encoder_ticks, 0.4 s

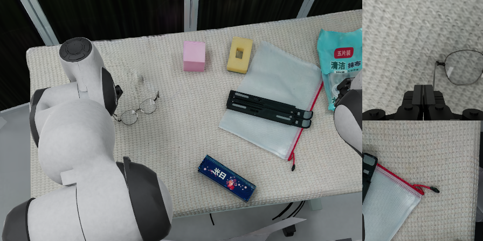R joints 0 -41 -1 -155 -1 112 46, 321 -258 291, -3 -1 -100, -100 2 3, 85. L joints 23 9 -14 -135 2 142 -62, 504 320 125, -1 -2 -100, 40 -92 1, 1. Camera 44 170 1180, 35 -5 -93, -14 -99 0
2043,1584,2041,289,2036,3324,2569,85,2310,2145,1884,514,2071,3669,1348,1

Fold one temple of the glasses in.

2043,1584,2041,289,2036,3324,2569,85,2250,2209,1881,551,2123,3699,1237,0
